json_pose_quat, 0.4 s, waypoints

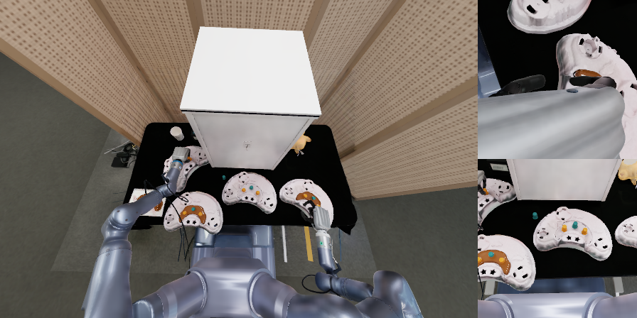R 260 -390 87, 37 51 -78, 90 -40 17, 33, tips 5 100 112, -7 129 139, -14 88 86, -30 82 72, -47 87 67. L 566 283 49, 3 -17 -98, 99 15 0, 16, tips -14 108 108, -3 124 138, 8 84 88, 24 83 75, 41 91 65. Camera 222 -24 901, 37 -1 -93, 0 -100 2
{"right": {"position": [0.260, -0.390, 0.087], "rotation": [0.110, -0.775, -0.539, -0.312], "gripper": 0.033, "thumb": [0.005, 0.100, 0.112], "index": [-0.007, 0.129, 0.139], "middle": [-0.014, 0.088, 0.086], "ring": [-0.030, 0.082, 0.072], "little": [-0.047, 0.087, 0.067]}, "left": {"position": [0.566, 0.283, 0.049], "rotation": [0.068, 0.649, 0.756, -0.055], "gripper": 0.016, "thumb": [-0.014, 0.108, 0.108], "index": [-0.003, 0.124, 0.138], "middle": [0.008, 0.084, 0.088], "ring": [0.024, 0.083, 0.075], "little": [0.041, 0.091, 0.065]}}

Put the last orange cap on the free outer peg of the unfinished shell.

{"right": {"position": [0.257, -0.400, 0.087], "rotation": [0.103, -0.781, -0.529, -0.317], "gripper": 0.039, "thumb": [0.005, 0.100, 0.111], "index": [-0.007, 0.128, 0.139]}, "left": {"rotation": [0.069, 0.648, 0.756, -0.055], "gripper": 0.000}}
